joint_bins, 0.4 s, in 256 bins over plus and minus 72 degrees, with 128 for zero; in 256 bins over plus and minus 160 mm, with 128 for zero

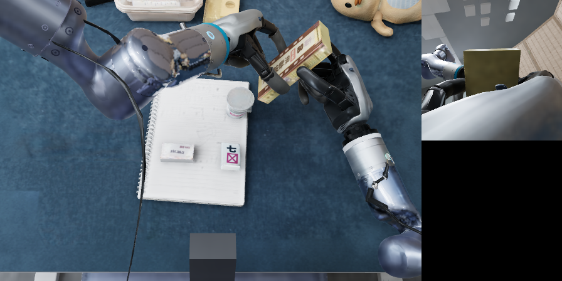R joints 13 -107 23 -77 -99 63 73, 394 -123 204, 25 78 58, 95 -7 -32, 63, tips 15 77 129, 17 128 151, -9 77 97, -18 85 78, -40 99 85. L joints -96 -78 -17 -106 -19 50 10, 390 -94 193, -25 -78 -58, 95 -7 -32, 83, tips -18 74 127, -8 146 142, 9 86 83, 29 82 78, 45 94 67. Camera -2 1 705, 46 1 -89, 3 -100 1

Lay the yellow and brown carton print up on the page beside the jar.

128 128 128 128 128 128 128 48 128 128 128 128 128 128 128 128 128 128 128 128 128 128 128 128 127 128 128 128 129 128 47 128 134 123 130 121 128 128 128 128 128 128 128 128 128 128
